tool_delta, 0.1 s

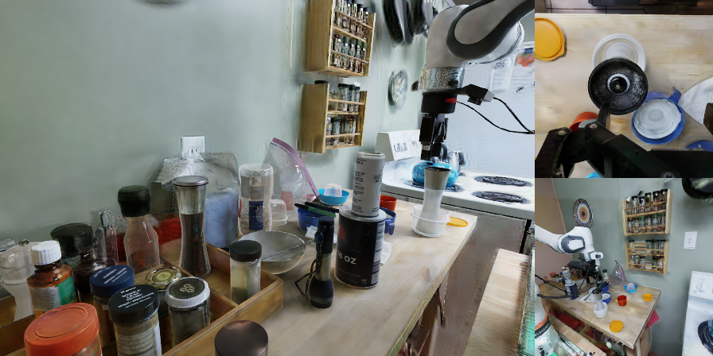R 423 101 720, 0 100 -1, -69 0 -73, 87. Camera 313, 0 22 98, 100 -2 0

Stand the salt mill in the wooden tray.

R504479489500500499501
